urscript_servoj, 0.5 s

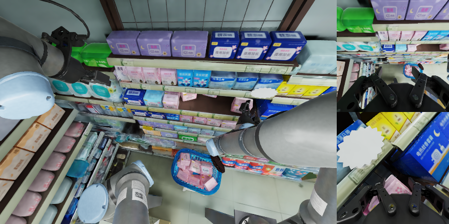R joints -60 -122 -129 -108 -39 226, 622 -331 70, 94 -34 0, -23 -64 -73, 72. L joints -46 -54 -111 -84 71 40, 375 360 427, 47 -1 -88, -1 -100 0, 88. Camera 73 -4 764, 52 19 -83, 20 -98 -10
servoj([-1.0407, -2.1242, -2.2548, -1.8910, -0.6879, 3.9369]) # right
rq_move(45) # right
servoj([-0.8017, -0.9410, -1.9365, -1.4689, 1.2307, 0.6952]) # left
rq_move(0) # left

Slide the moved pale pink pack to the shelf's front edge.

servoj([-0.9721, -2.1270, -2.2539, -1.8889, -0.6572, 3.9366]) # right
